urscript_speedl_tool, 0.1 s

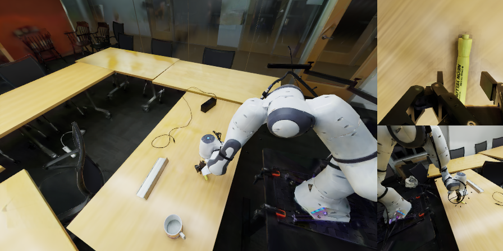R 94 949 519, 0 100 0, -94 0 -33, 54. Camera 978, -1 70 71, 100 1 0

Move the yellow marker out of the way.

speedl(in_tool([-0.001, 0.000, 0.020, 0.00, 0.00, 0.00]), a=5)
rq_move(97)
